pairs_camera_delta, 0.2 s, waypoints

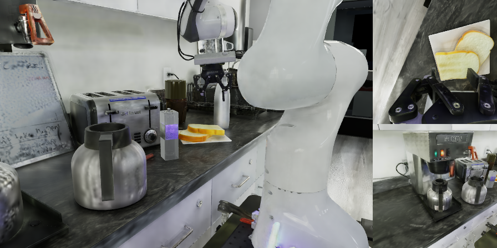R 103 -90 1040, 9 94 33, -99 6 10, 63. Camera 313, 0 -97 -23

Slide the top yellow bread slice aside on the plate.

position x=+7 y=+1 z=+44 rotation rx=+0.3 ry=+6.7 rz=+3.7 grip=-6
